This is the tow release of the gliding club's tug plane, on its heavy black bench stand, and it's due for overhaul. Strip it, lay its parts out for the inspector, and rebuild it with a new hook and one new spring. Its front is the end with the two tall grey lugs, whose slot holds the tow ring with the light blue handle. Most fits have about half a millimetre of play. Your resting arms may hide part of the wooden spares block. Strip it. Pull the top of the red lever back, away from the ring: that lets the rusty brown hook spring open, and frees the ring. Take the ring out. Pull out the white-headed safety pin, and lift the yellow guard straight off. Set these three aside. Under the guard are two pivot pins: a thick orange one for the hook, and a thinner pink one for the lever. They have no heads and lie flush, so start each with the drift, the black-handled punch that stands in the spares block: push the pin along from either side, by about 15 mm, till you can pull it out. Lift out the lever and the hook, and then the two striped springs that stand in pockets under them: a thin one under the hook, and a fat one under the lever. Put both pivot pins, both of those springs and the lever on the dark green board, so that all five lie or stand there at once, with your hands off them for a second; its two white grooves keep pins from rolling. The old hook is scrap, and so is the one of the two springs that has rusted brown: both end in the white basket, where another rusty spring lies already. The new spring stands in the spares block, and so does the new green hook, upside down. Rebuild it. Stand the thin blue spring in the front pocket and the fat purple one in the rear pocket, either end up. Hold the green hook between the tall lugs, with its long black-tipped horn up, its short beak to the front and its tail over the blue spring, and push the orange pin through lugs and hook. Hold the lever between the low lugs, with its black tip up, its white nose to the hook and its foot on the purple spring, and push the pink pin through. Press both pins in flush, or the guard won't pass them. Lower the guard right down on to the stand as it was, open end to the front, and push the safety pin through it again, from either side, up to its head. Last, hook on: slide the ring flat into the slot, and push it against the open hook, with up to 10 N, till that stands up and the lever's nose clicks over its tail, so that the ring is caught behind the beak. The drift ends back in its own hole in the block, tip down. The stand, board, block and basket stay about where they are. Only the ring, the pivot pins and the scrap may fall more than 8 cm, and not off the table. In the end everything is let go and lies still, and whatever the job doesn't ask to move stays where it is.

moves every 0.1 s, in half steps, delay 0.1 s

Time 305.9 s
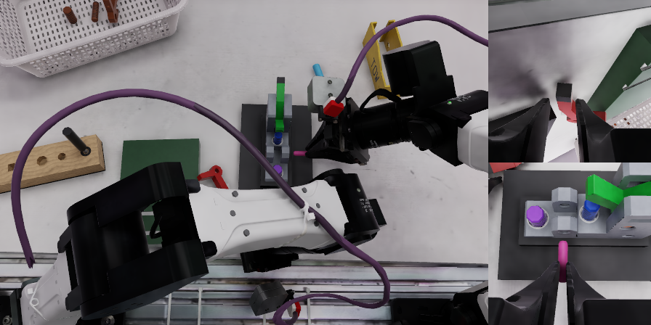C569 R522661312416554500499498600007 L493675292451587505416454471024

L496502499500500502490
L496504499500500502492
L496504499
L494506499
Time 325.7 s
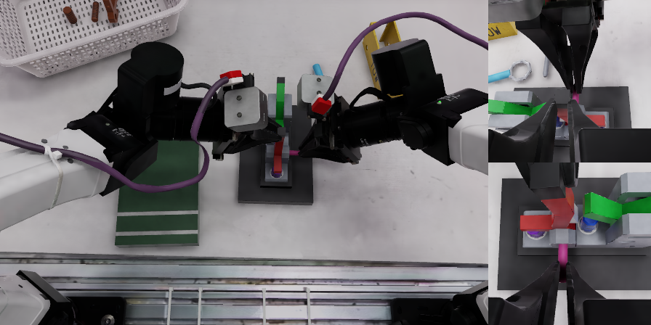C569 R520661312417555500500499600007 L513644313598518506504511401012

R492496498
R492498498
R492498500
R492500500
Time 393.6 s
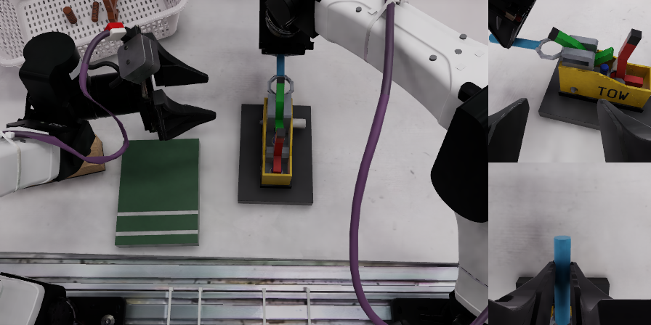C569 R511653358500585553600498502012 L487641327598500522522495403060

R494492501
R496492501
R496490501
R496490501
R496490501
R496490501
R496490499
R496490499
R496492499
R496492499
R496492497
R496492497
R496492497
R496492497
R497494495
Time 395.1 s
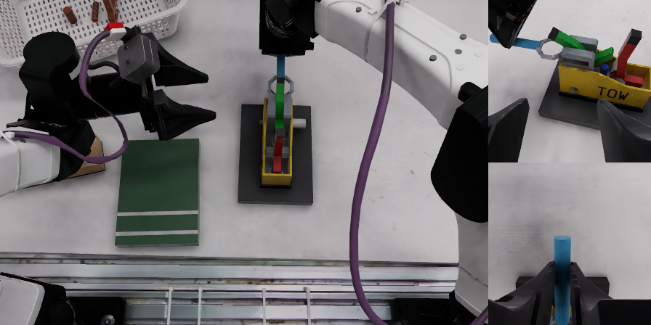C569 R511653358500585553600499502012 L487641327598500522522495403060

R499496496
hold
hold
R498502500
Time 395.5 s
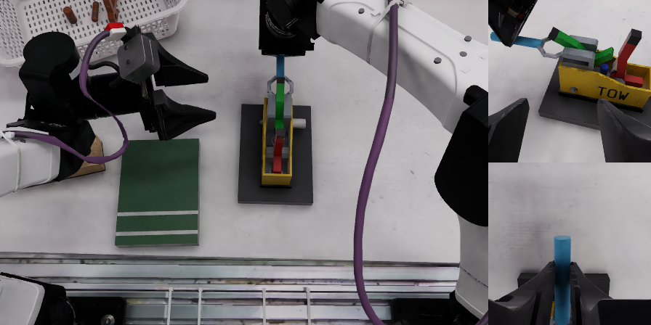C569 R511652357500584553600499502012 L487641327598500522522495403060

R499502496
R499502494
R498500491
R497496493
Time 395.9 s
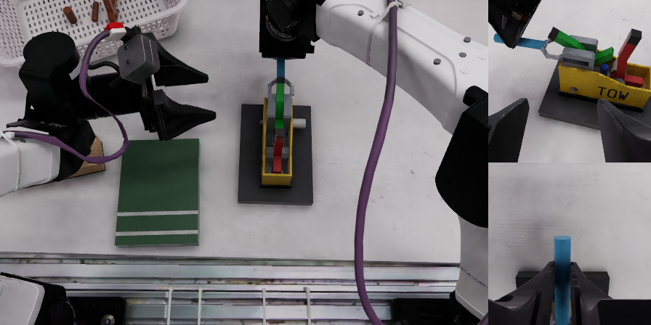C569 R511653356500585553600499502012 L487641327598500522522495403060

R497496495
R497498495
R498498498
hold
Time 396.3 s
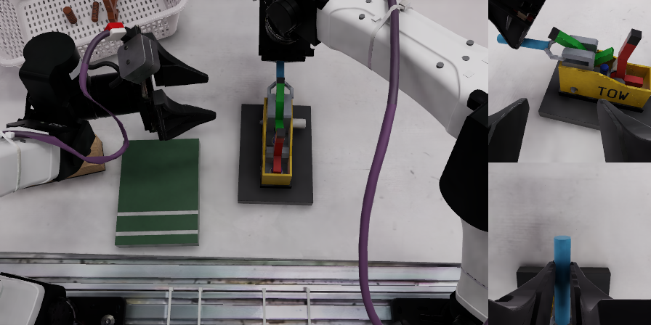C569 R511653354500585553600499502012 L487641327598500522522495403060

hold
hold
hold
hold
hold
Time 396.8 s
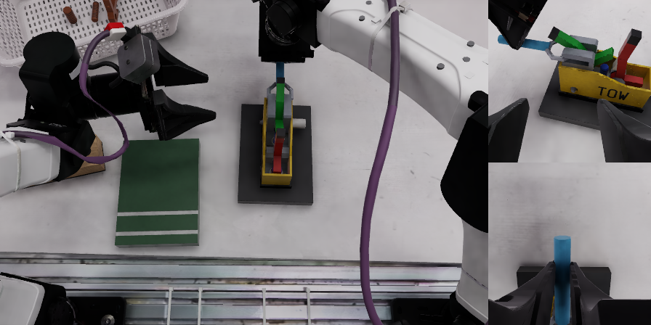C569 R511653354500585553600499502012 L487641327598500522522495403060

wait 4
R500500498
R499500496
R499500496
hold
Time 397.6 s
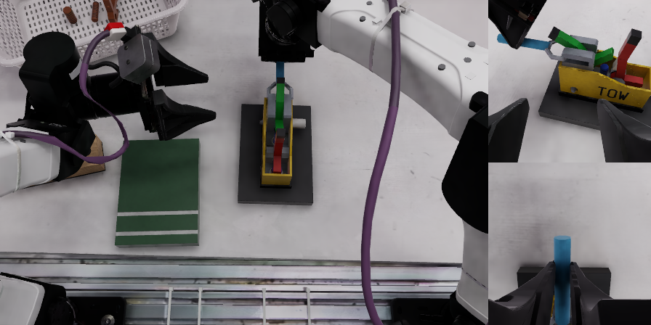C569 R511653354500584554600499502012 L487641327598500522522495403060

hold
R500502498
hold
R501502496
hold
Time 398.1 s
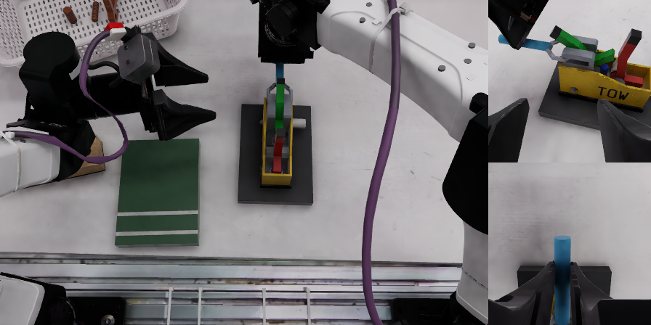C569 R511653354500584554600499502012 L487641327598500522522495403060

hold
R498500498
hold
R501500496
hold
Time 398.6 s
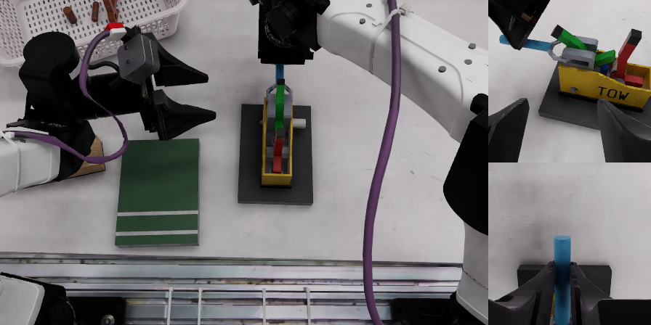C569 R511653353500584554600499502012 L487641327598500522522495403060

R500500498
R500500498
hold
R498502498
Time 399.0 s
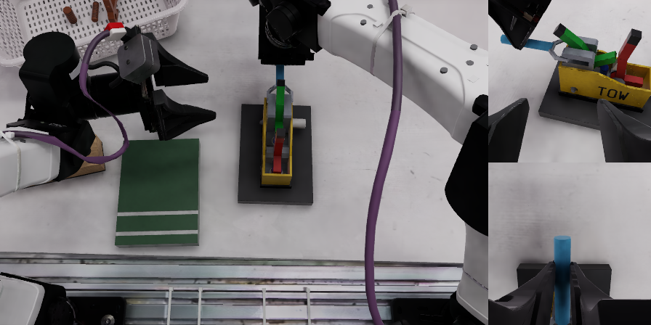C569 R511653353500584554600499502012 L487641327598500522522495403060

hold
R498500498
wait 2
R500500498
hold
R501500496
hold
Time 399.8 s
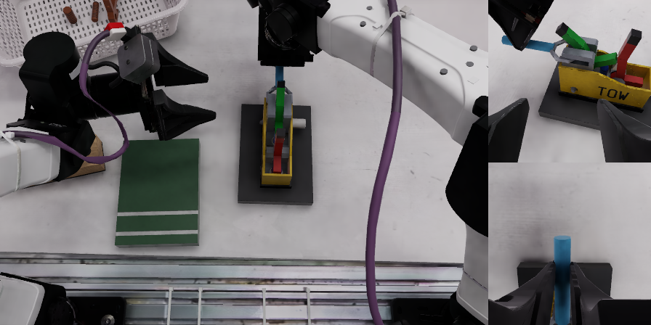C569 R511653352500584554600499502012 L487641327598500522522495403060

R501500496
R501500494
R500502492
R500502488
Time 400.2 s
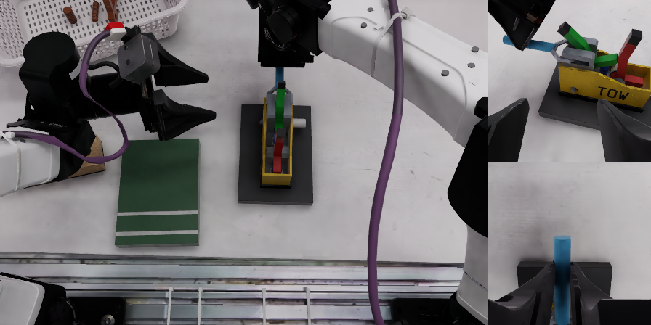C569 R511653352500584554600499502012 L487641327598500522522495403060

R500502488
R499502485
R499504484
R500506482
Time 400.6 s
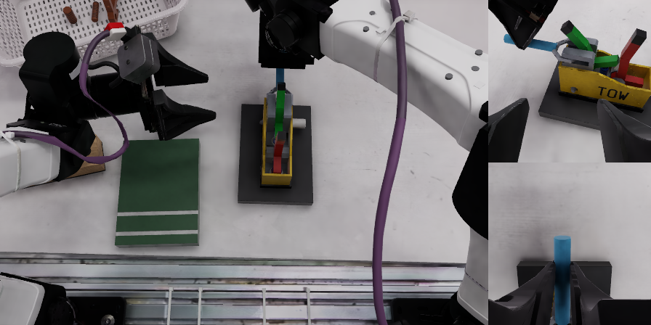C569 R511652351500583555600499501012 L487641327598500522522495403060

R500506480
R498506479
R498506477494498499490
R498508477494498499490
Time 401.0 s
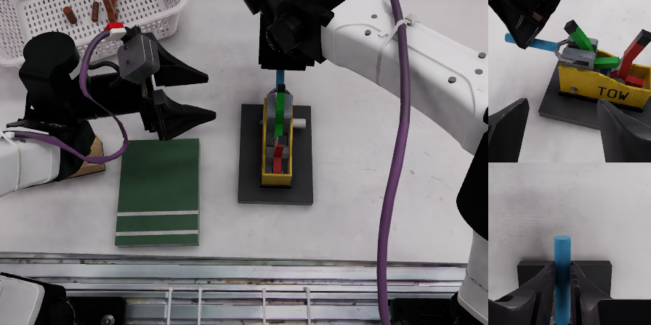C569 R511652351500582557600500501012 L487641327598500522522495403060

R498508477492498498490
R499510475492496498490
R497510475490496498490
R497510475490496498490
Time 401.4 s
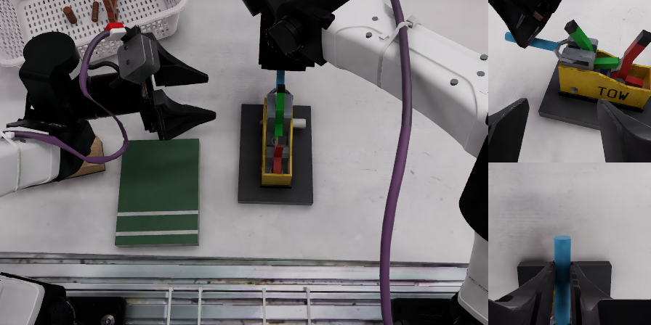C569 R511652351500582558600500500012 L487641327598500522522495403060

R497512475490496498490
R497512475490496498490
R497512475490496498490
R498512477490496498490
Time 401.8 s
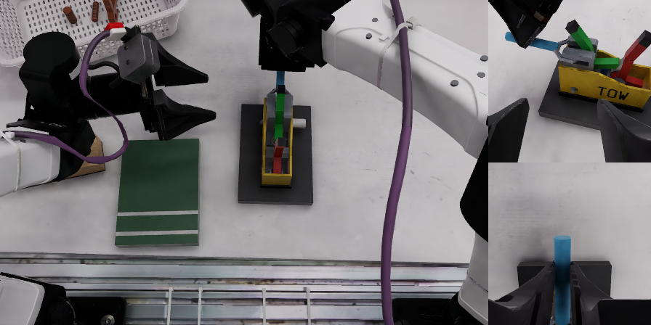C569 R511652351500581558600500500012 L487641327598500522522495403060

R498510479490496498490
R500510480490496498490
R501510484492498500490
R498508487492498500490
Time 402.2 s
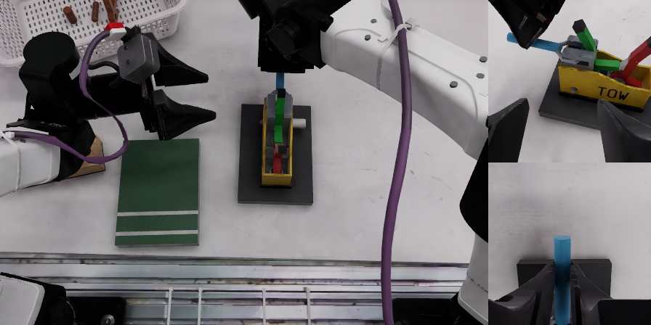C569 R511652349501582557600499500013 L487641327598500522522495403060

R501504494
R501504496
R501504496
R501504496
R501504496
R501504496
R500504498
R501504496
R501504496
R501504496
R501504496
R502504502
R504502509
R504502509
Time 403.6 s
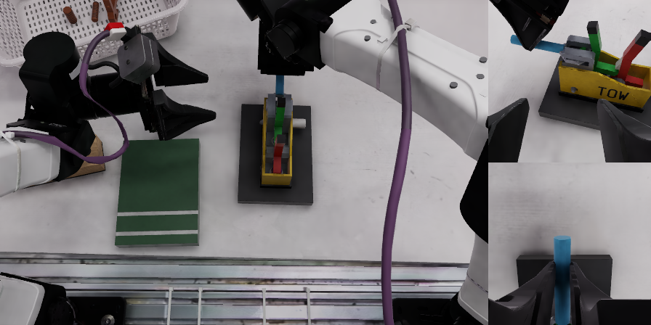C569 R511652349500583556600499501012 L487641327598500522522495403060

R504502513
R504502519
R504500523
R503502527
